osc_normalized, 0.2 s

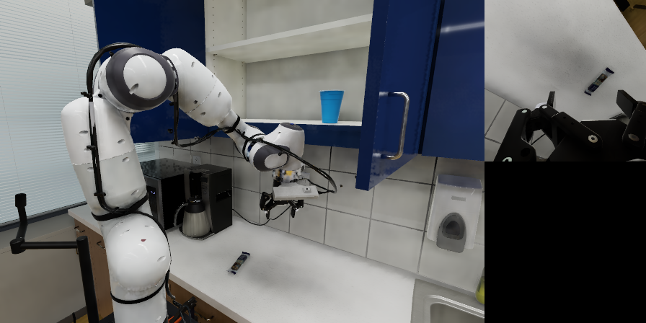R 489 -96 320, 20 18 -96, -70 72 -1, 87. Camera -249 -474 696, 79 58 -21, 60 -80 0

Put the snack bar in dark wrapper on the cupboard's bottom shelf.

[-0.002, 0.208, -0.275, 0.001, 0.016, -0.110, -1.00]
